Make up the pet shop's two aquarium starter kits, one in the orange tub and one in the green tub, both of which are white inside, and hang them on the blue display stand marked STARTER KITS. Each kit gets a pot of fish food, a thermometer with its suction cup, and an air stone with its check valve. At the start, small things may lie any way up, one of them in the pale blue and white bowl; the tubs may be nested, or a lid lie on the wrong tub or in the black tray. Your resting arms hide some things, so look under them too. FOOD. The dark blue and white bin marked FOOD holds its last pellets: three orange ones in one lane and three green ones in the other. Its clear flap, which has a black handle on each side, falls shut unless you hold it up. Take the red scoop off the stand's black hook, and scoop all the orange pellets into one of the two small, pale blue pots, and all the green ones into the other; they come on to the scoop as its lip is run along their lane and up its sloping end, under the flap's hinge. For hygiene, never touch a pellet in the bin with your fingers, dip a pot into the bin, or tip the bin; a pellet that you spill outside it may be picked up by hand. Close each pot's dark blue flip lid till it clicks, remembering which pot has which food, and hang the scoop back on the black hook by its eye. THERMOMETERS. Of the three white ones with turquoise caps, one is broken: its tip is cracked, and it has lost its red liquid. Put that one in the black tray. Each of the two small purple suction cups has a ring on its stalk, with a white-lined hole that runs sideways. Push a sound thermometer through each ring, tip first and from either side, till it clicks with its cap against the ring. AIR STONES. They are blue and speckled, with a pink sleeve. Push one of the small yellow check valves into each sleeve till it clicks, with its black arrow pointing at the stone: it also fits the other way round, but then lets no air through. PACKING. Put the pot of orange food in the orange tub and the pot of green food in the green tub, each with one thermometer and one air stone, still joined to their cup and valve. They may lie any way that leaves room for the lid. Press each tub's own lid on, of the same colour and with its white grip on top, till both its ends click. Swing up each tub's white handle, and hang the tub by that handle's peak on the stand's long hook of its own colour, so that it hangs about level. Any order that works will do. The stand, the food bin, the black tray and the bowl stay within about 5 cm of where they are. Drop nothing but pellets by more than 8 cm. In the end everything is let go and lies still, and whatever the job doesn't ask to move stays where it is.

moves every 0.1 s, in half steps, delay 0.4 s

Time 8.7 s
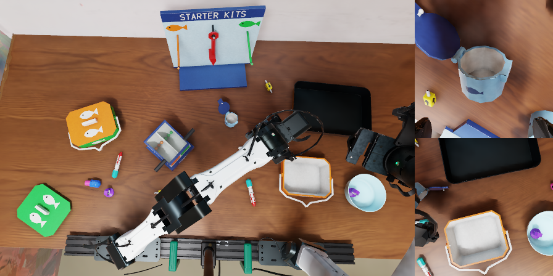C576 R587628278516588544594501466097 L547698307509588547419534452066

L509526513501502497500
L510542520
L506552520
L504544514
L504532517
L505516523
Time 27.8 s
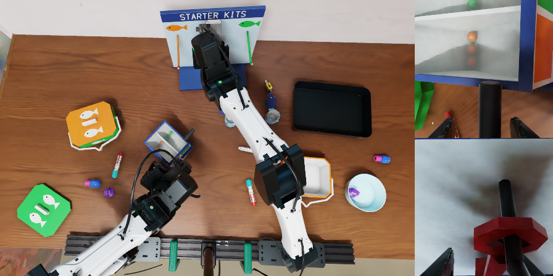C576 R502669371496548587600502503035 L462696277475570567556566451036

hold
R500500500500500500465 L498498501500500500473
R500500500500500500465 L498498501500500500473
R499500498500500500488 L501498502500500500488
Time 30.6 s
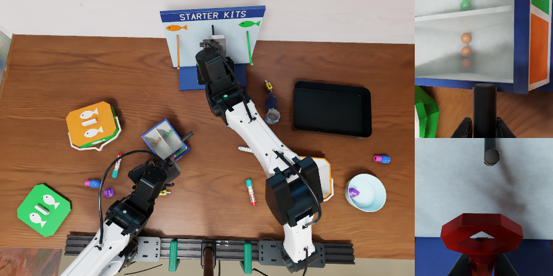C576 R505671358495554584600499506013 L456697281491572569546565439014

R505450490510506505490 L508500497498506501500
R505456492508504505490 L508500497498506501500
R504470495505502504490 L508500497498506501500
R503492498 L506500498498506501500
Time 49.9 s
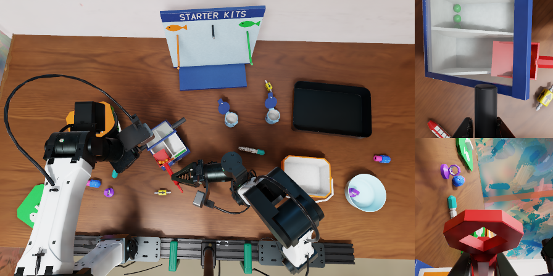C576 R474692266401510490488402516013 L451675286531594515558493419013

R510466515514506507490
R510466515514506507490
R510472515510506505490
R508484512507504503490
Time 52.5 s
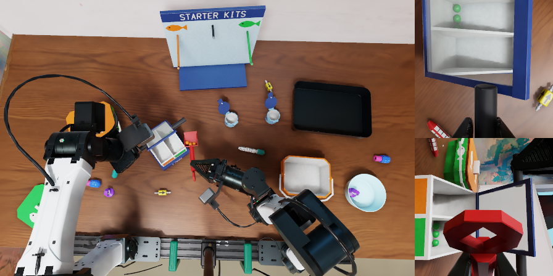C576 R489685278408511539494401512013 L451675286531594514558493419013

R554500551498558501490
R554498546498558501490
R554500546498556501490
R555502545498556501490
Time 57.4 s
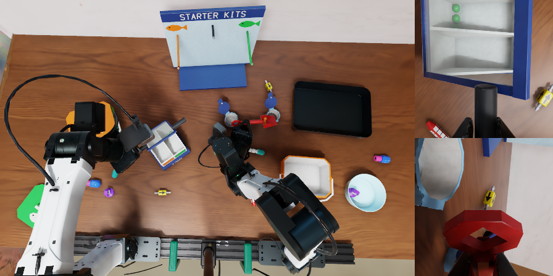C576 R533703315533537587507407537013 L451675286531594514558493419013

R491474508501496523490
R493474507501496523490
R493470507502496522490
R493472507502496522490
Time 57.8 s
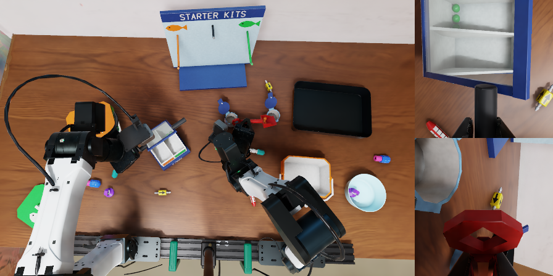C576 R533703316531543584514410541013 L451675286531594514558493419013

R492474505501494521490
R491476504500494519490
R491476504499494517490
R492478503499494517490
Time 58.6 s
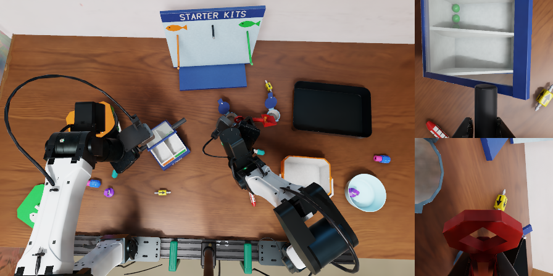C576 R534700317525549583527414543013 L451675286531594514558493419013

R491478501499494517490
R491478501499494517490
R492478503501494516490
R492478503501494516490
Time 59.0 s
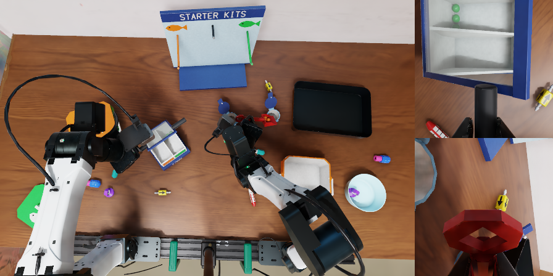C576 R534700317524551583531415543013 L451675286531594514558493419013

R491478501498494515490
R493476500498494515490
R491476501499494517490
R491476501501496516490
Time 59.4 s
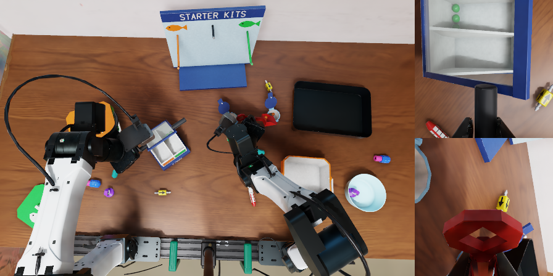C576 R535698318521553582536418544013 L451675285531594514558493419013

R491476501501496516490
R491476501501494516490
R492474503499494517490
R494474502499494517490
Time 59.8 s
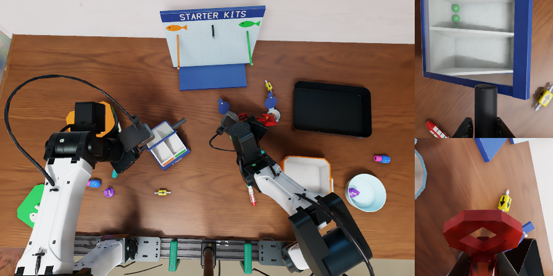C576 R536698318519555581539420545013 L451675285531594514558493419013

R494474502500494519490
R492472503500494522490
R494472502500494522490
R494470502498494523490
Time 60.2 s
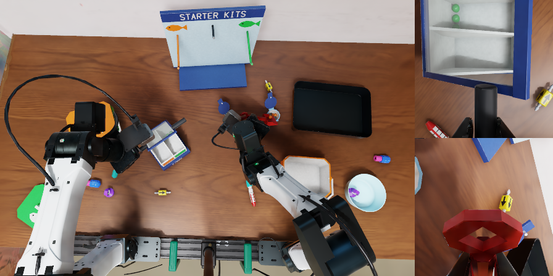C576 R536697318516557580544423546013 L451675285531594514558493419013

R494468502498494523490
R492468503499494524490
R491468504502494522490
R488468503503494519490
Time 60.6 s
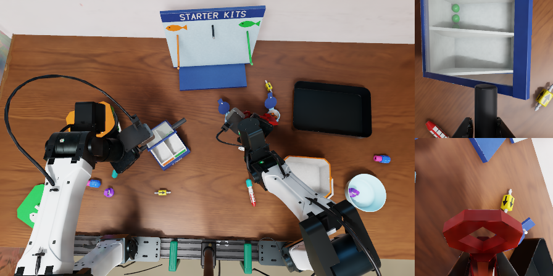C576 R538696318512560579549427547013 L451675285531594514558493419013

R487472501503492515490
R487472501503492512490
R488474500504494509490
R488474500503494508490
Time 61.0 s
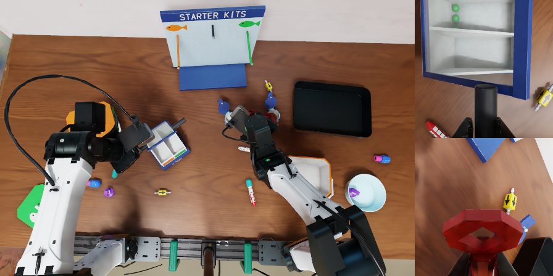C576 R539694319508562578555432548013 L451675285531594514558493419013

R488476500503494508490
R488474500504494507490
R491478501503496505490
R496486500
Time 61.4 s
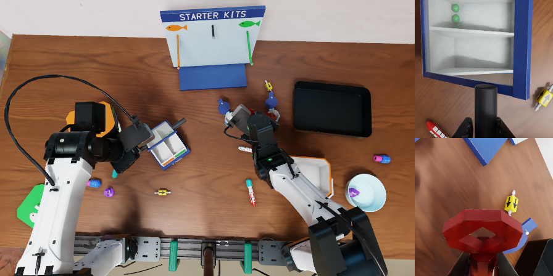C576 R539694319506562578557434549013 L451675285531594514558493419013

R498494501
hold
hold
hold
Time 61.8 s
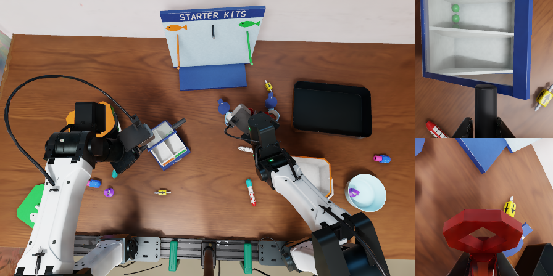C576 R538691319502562579558435549013 L451675285531594514558493419013

hold
R500478500
R500456500
R491440497505492504490
R481436496510486508490
R467454481508472512490
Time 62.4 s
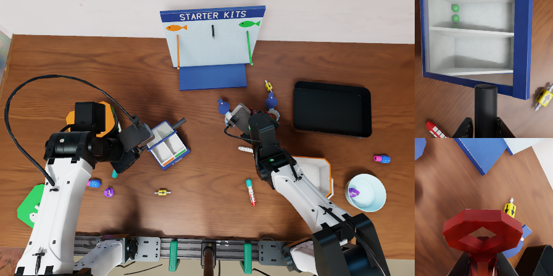C576 R537691319502562578558436550013 L451675285531594514558493419013

R453470471508462512490
R445486462506454513490
R444504453503452512490
R442518450501448513490
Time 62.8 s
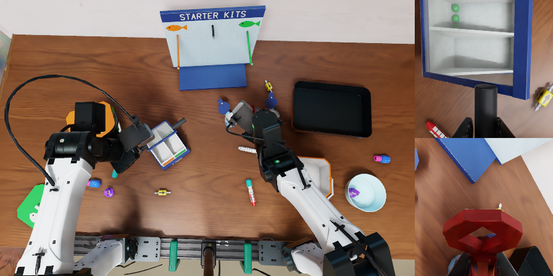C576 R537682318499561580559436549013 L451675285531594514558493419013

R439518446503446512490
R439518446503446512490
R438518445503446512490
R438518445504446514490
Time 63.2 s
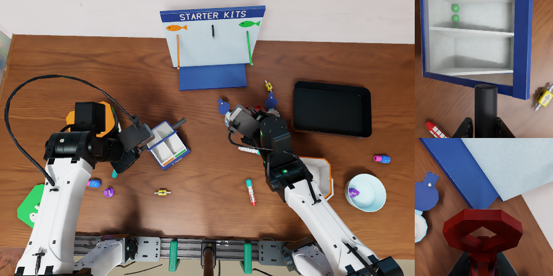C576 R530673315479553582555437555013 L451675285531594514558493419013

R438520440504444514490
R438524437504444514490
R440524439504446514490
R440528436504446514490
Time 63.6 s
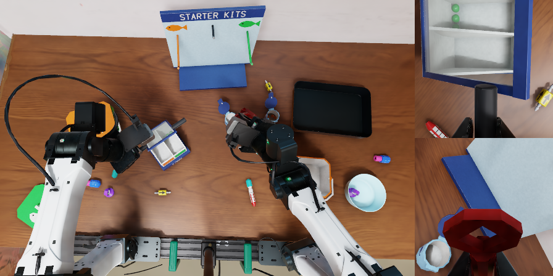C576 R521671308453544576546439564013 L451675285531594514558493419013

R440536436501446513490
R441548433499444513490
R441554433499444513490
R441554431498444511490
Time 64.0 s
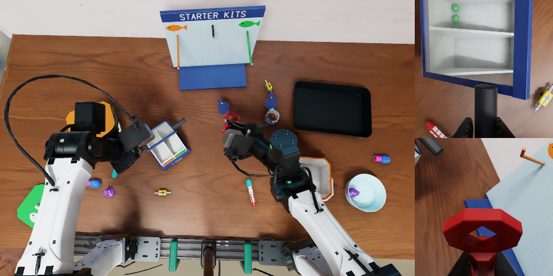C576 R512667302431532565536437569013 L451675285531594514558493419013

R443554430497446509490
R445552429498444511490
R440554425498444511490
R441558423495444510490
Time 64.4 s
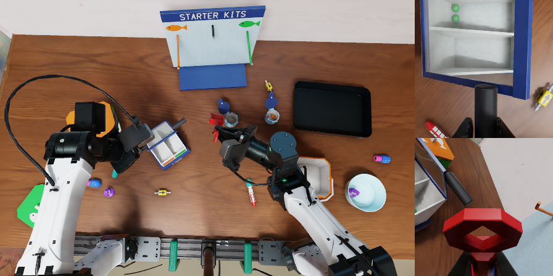C576 R504666296415520548525434571013 L451675285531594514558493419013

R444558424493446512490
R450554430492448510490
R456554438488454508490
R464542452489462505490
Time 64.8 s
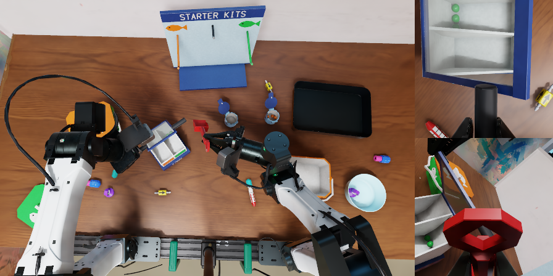C576 R496667290404509527513429570013 L451675285531594514558493419013

R468538466488470503490
R470536476489476502490
R474536481490482499490
R478536488488488496490
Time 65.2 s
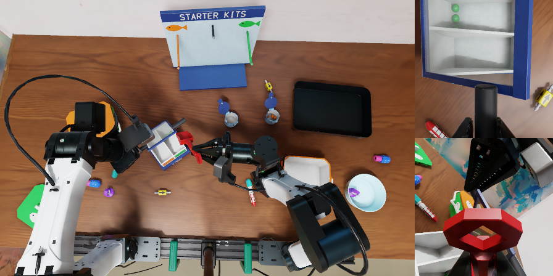C576 R489671283400501504502427568013 L451675285531594514558493419013

R481532493491492497490
R482532497491494497490
R481536500491494497490
R483534499491494497490
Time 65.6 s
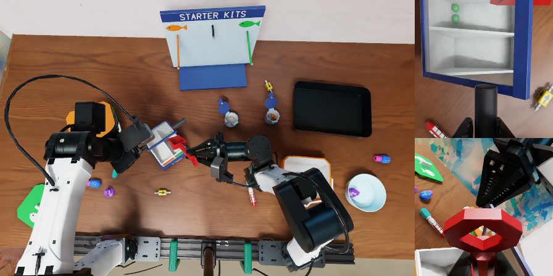C576 R486672281400498494497427568013 L451675285531594514558493419013

R487532494491496497490
R491530489491496497490
R491530487491496497490
R491530487492496495490
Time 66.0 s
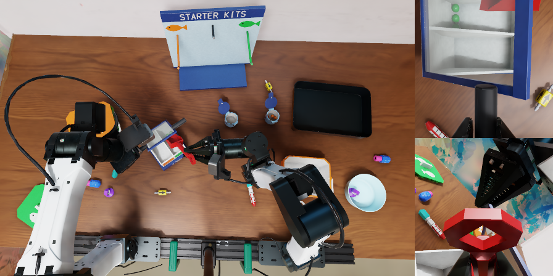C576 R484673283400497492496427568013 L451675285531594514558493419013

R491530487492496495490
R494524490493496497490
R498518494
R500512496
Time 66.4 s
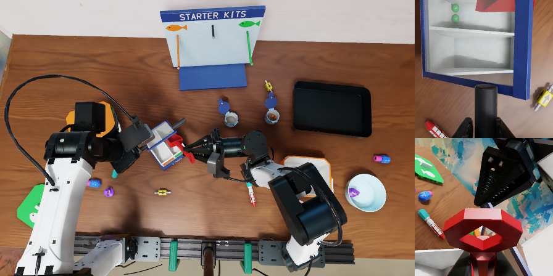C576 R484673283400497491496428569013 L451675285531594514558493419013

R501502497
hold
hold
hold
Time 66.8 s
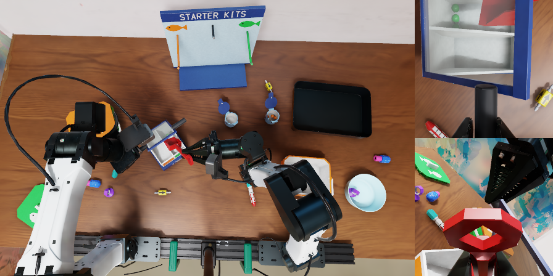C576 R483676282401499490494430571013 L451675285531594514558493419013

R500506500 L498498501
R500510500 L498496501
R499516503 L498496501
R499520506 L498496501
R500518507 L498496501
R498516508500498500490 L498496501
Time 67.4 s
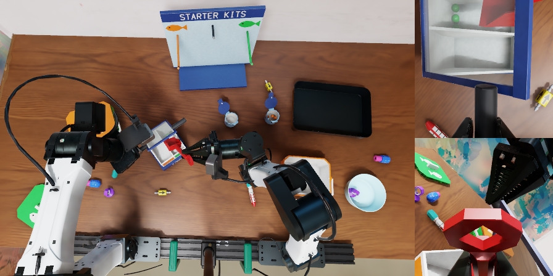C576 R483677282401498489494429571013 L451675285531594514558493419013

R499508510 L498496501
R500502512 L498496501
R504496514 L498496501
R506494517 L498496501
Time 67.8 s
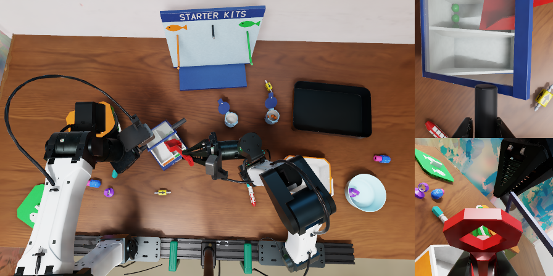C576 R483680282401499489493431572013 L451675285531594514558493419013

R509496518 L498496501
R512496519 L498496501
R512496519 L498496501
R509494518 L498496501
